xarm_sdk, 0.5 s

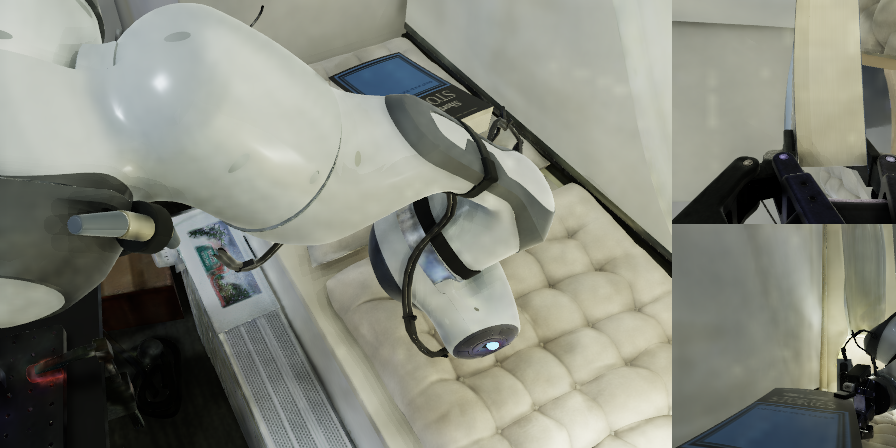R 678 216 150, 16 98 -11, 1 -11 -99, 43. Camera 385 -372 692, 20 64 -74, 96 -29 0
arm.set_servo_cartesian([677.5, 216.3, 149.5, -96.3, -1.5, -9.2])
arm.set_gripper_position(357)

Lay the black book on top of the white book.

arm.set_servo_cartesian([688.6, 215.1, 152.3, -95.1, -3.2, -7.8])
arm.set_gripper_position(24)
